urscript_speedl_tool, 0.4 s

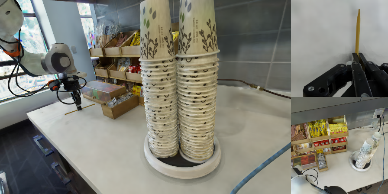R -420 328 730, 1 100 0, -61 0 80, 6. Camera 341, -4 38 92, 99 11 0

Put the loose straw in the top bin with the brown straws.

speedl(in_tool([0.019, -0.090, -0.003, 0.00, 0.00, 0.00]), a=5)
rq_move(239)
